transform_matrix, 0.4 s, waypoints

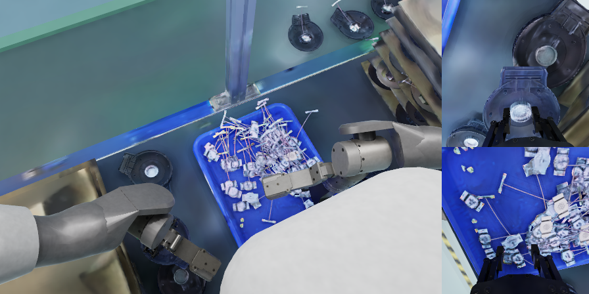R 207 -177 83, 1 12 -99, 98 -21 -2, 41. L 251 151 91, 0 0 -100, -57 82 0, 31. Camera 113 81 895, 33 -14 -93, -40 -92 0
right matrix: 0.215 0.977 0.010 0.207 0.969 -0.215 0.120 -0.177 0.120 -0.016 -0.993 0.083; gripper: 0.041
left matrix: -0.822 -0.569 -0.002 0.251 -0.569 0.822 0.002 0.151 0.001 0.003 -1.000 0.091; gripper: 0.031

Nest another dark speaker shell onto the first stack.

right matrix: 0.596 0.797 0.100 0.266 0.782 -0.604 0.150 -0.068 0.180 -0.011 -0.984 0.085; gripper: 0.040
left matrix: -0.996 -0.092 0.001 0.201 -0.092 0.996 -0.007 0.156 -0.001 -0.007 -1.000 0.098; gripper: 0.015
